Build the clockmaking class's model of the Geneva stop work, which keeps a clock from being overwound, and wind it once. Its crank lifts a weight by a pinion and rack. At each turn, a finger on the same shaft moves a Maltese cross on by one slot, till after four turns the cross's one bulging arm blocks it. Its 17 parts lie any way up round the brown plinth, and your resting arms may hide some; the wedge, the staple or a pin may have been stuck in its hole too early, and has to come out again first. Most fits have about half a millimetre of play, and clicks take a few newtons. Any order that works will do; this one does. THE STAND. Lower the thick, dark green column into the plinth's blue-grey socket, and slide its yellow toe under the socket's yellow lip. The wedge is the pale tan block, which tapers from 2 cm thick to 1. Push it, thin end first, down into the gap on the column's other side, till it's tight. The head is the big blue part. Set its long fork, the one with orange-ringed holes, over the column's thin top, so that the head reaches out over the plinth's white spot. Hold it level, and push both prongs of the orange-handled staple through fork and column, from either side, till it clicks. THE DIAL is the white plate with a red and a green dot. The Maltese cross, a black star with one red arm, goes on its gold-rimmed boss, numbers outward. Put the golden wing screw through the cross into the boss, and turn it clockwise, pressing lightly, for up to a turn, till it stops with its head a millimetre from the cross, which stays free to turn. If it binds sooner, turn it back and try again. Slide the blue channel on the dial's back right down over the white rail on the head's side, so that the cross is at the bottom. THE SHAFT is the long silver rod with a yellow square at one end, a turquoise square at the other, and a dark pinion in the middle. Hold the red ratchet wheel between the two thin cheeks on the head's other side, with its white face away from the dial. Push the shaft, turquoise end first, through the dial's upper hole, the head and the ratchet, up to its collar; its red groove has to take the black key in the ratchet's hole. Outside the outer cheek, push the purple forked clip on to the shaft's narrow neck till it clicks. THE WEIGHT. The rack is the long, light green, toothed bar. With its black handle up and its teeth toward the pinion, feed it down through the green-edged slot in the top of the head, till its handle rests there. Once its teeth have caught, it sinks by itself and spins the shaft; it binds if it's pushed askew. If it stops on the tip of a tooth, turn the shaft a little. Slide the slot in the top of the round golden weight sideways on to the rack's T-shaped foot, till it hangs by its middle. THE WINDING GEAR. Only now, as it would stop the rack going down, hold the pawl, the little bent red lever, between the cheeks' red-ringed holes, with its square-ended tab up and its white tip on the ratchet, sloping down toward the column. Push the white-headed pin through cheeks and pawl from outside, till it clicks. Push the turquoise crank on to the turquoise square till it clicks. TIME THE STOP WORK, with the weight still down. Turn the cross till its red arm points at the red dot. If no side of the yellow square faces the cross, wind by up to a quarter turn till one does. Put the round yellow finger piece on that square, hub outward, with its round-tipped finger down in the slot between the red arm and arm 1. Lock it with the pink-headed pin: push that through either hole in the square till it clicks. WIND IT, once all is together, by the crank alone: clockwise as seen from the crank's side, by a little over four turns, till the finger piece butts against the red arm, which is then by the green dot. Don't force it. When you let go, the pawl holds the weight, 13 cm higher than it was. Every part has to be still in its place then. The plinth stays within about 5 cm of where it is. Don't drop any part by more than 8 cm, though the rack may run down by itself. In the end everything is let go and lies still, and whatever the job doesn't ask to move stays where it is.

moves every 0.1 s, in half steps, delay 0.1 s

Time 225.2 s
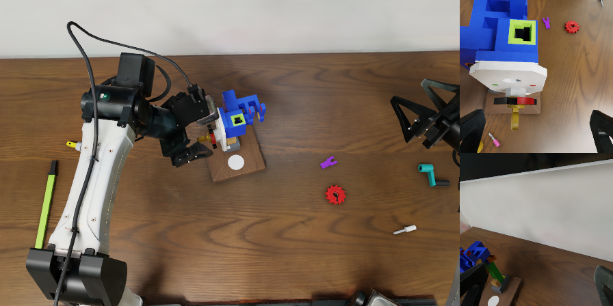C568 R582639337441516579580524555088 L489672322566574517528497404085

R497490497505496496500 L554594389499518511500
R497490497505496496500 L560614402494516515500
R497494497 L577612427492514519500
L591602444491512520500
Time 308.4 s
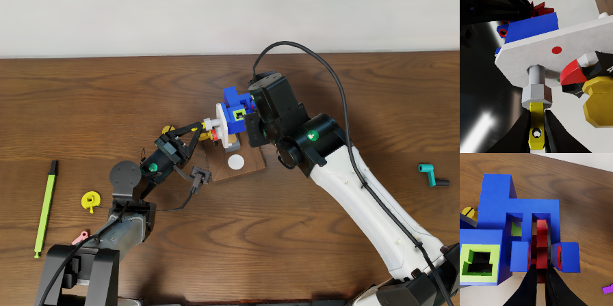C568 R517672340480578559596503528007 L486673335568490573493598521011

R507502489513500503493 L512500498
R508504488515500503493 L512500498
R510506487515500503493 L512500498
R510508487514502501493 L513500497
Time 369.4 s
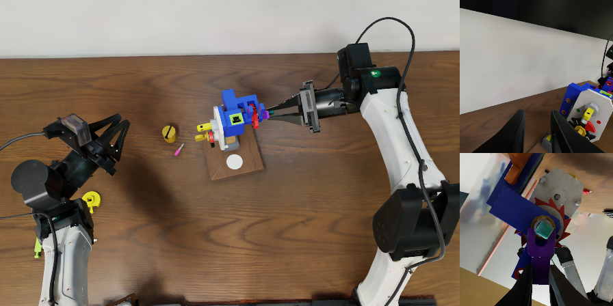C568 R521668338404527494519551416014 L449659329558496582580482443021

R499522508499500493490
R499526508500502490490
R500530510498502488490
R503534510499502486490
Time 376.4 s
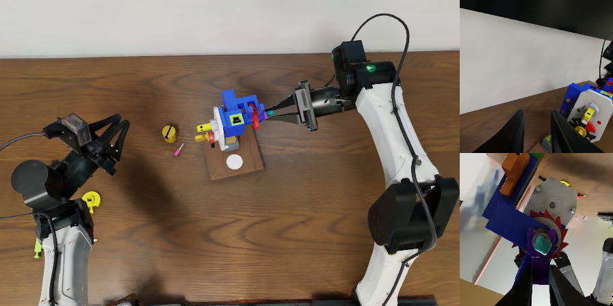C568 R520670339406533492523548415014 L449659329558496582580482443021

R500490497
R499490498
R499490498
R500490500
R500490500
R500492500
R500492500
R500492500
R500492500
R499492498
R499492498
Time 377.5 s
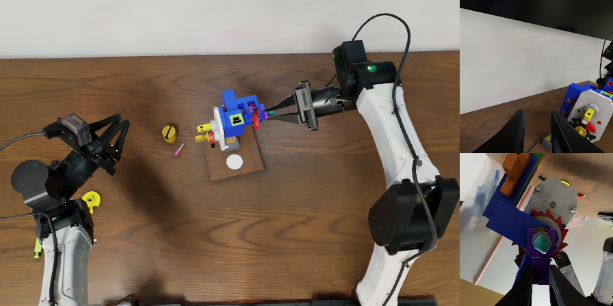C568 R521670339406533493523548415014 L449659329558496582580482443021

R499494498
R499494498
R499494498
R499494498
R500494500
R500494500
R500494500
R500496500
R498496501
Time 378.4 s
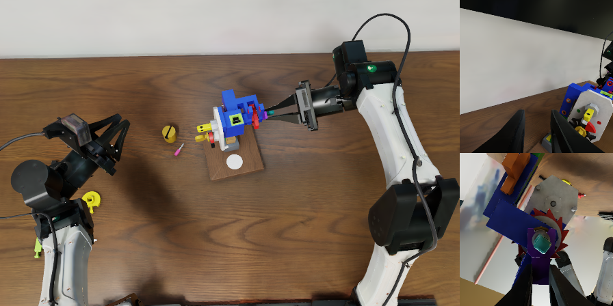C568 R521670339406532493523548415014 L449659329558496582580482443021

R500496500
hold
hold
hold
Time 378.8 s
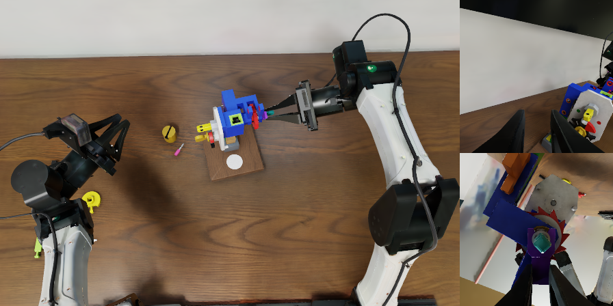C568 R521670338405532492523548415014 L449659329558496582580482443021

hold
hold
hold
hold
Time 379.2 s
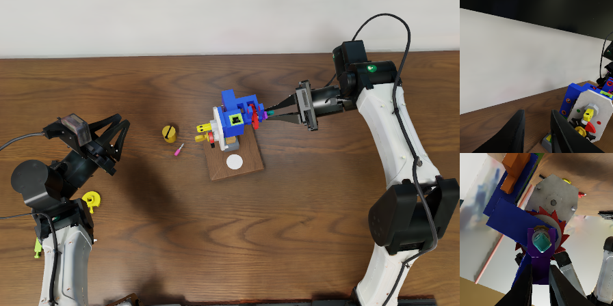C568 R521670338405532493523548415014 L449659329558496582580482443021

hold
hold
hold
hold
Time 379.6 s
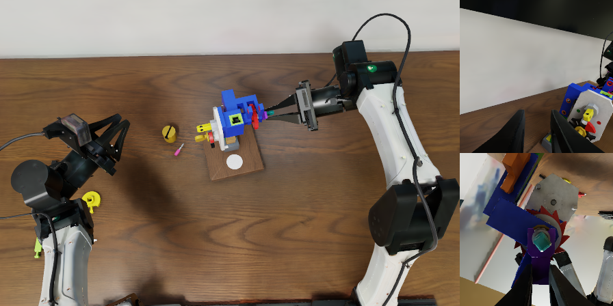C568 R521669338405532492523548415014 L449659329558496582580482443021

hold
hold
R500506503
R501510504
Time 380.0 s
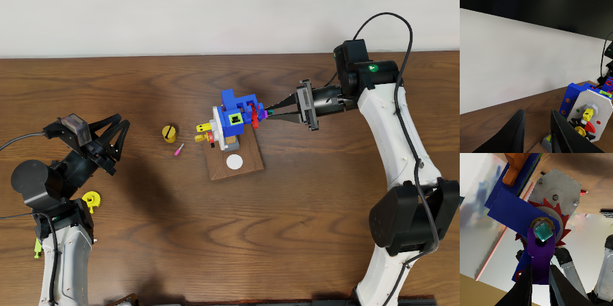C568 R520668338405530493522549416014 L449659329558496582580482443021

R501514504
R501514504
R500514503
R500514503
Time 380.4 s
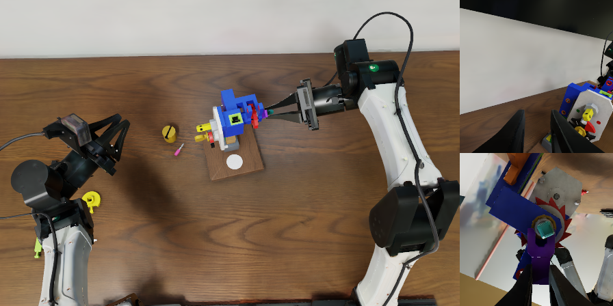C568 R520667338405530493522549416014 L449659329558496582580482443021

R500514503
R499516506
R499518506500500500490
R497518505
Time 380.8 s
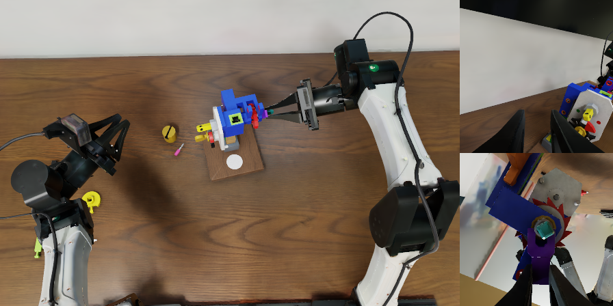C568 R520668338405531493522549416014 L449659329558496582580482443021

R498522504
R500526503496502498490
R501528504
R501530504493502495490
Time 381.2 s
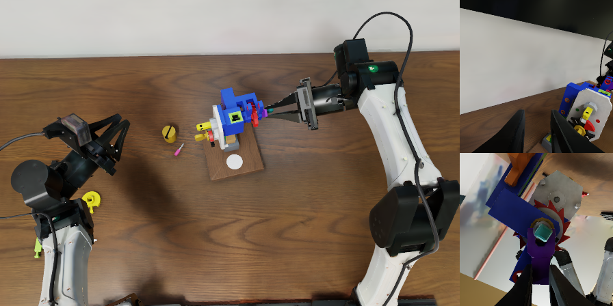C568 R520668339405530494522551417014 L449659329558496582580482443021

R500526503493502495490
R500526503493502495490
R500528503492502496490
R500528503492500496490
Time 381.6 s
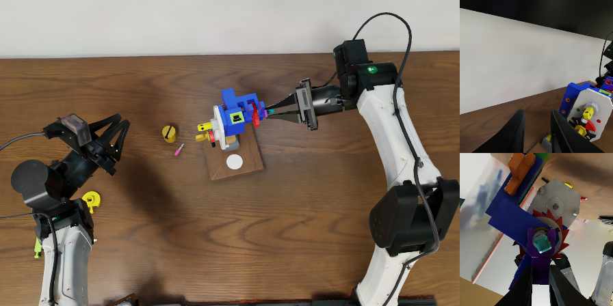C568 R521670340406533494523551417014 L449659329558496582580482443021

R500528503492500496490
R500528503492500496490
R500524503493500498490
R498520501492500499490
R497518500493500501490
R497514500493500501490
R497510497493500501490
R497508497494500502490
R496504495493500504490
R495500494494498505490
R496500495494498505490
R496500495494498505490
R496500495495500504490
R496500498495500504490
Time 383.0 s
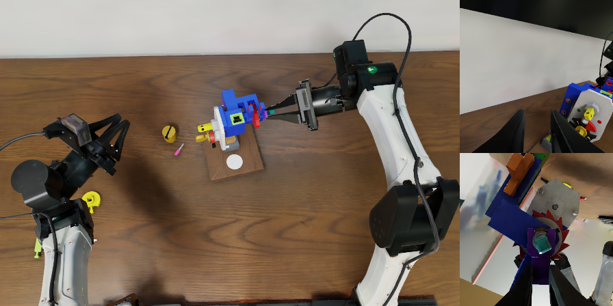C568 R521670339406533494523550417014 L449659329558496582580482443021

R495500497495500504490
R496500495494500505490
R496500495494500505490
R496500495495498504490
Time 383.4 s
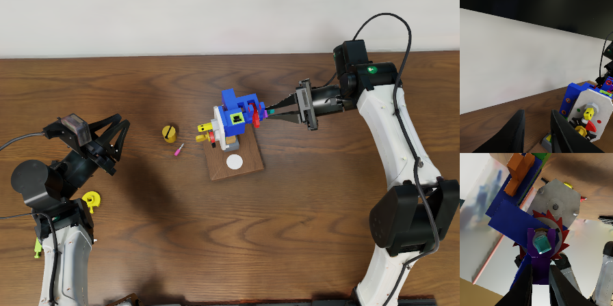C568 R521670339406532494522550417014 L449659329558496582580482443021

R496500495
R497502497
hold
hold
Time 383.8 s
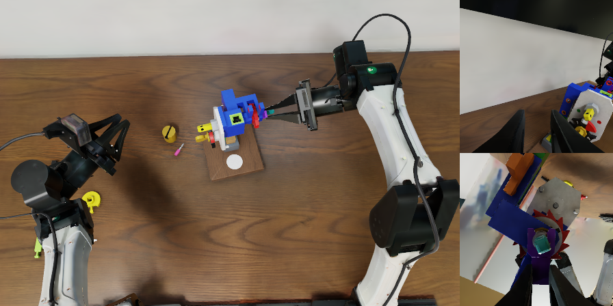C568 R521670339405532494522550416014 L449659329558496582580482443021

hold
hold
hold
hold
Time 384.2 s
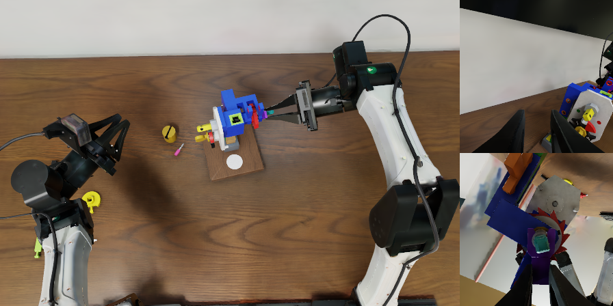C568 R520670339405531493522549416014 L449659329558496582580482443021

hold
hold
hold
hold
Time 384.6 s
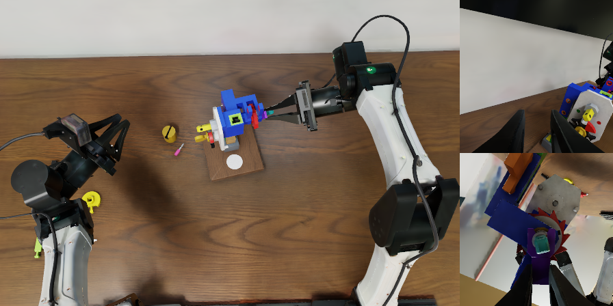C568 R520670339405530493522549416014 L449659329558496582580482443021

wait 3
R501500502502502499526
R501500502502502499526
R501500502499502498518
hold
hold
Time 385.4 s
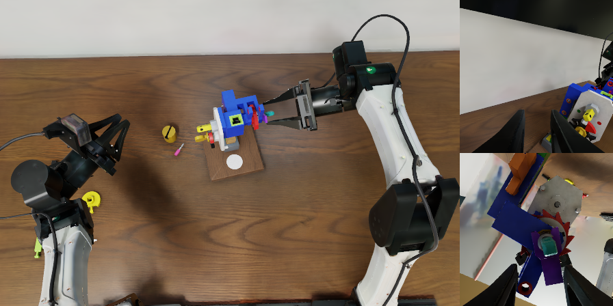C568 R520670339405530493522550416038 L449659329558496582580482443021

hold
hold
hold
hold
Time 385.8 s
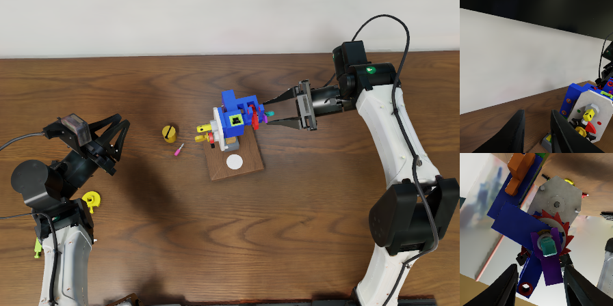C568 R520670339405530493522549416038 L449659329558496582580482443021

hold
R503500497502500499531 L487508503496494498525
R507498499502500499531 L474518506492486499525
R510496500501500502515 L439542514477470501512
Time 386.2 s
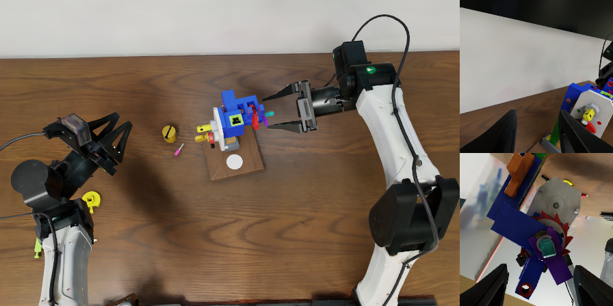C568 R520670339405531493522549415061 L449659329557497582580480444039

R513494500 L408558521468456505500
R519490505 L386560521466448515500
R525488505506500501500 L374556523465446526500
R533482512510500502500 L369564517456450531500
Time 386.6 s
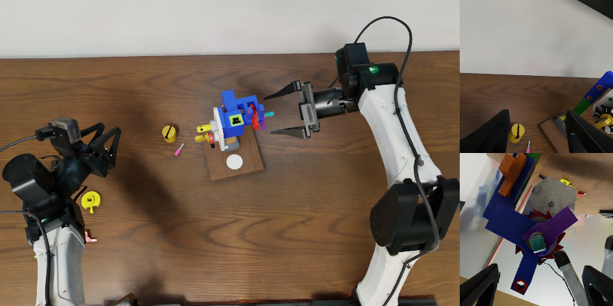C568 R523669338405531493521546414069 L435674330536522591589464473045

R538486515511498501500 L368576512448454532500
R547482526527498498500 L370578503444464536500
R553476534545496495500 L373578493441470535500
R550448508561496483500 L380576482435480535500
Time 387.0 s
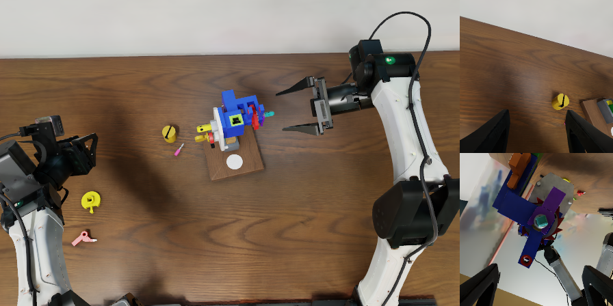C568 R530665339406533496521550416069 L417688329515557581595468505045

R543426480574496473500 L383574474431486533500
R530408442573498463500 L390570466430494531500
R524390413574500460500 L393568461429500530500
R519420422555502466500 L399566456428508525500
